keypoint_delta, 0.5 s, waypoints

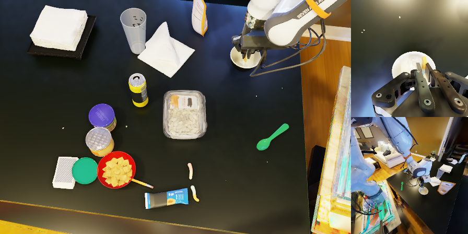R 260 895 710, -1 100 0, -100 -1 -1, 14. Camera 1011, 1 89 46, 100 -1 0

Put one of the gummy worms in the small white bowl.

R508552533490501498517501498
